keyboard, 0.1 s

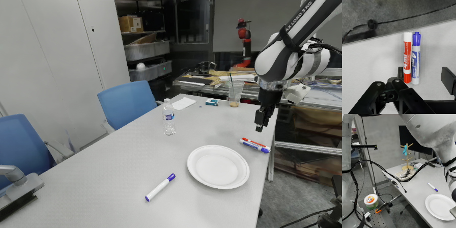R 350 356 549, -2 100 0, -74 -2 -68, 58. Camera 469, -3 44 90, 100 7 0

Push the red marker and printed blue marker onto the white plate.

> d1 f6 w1 x1
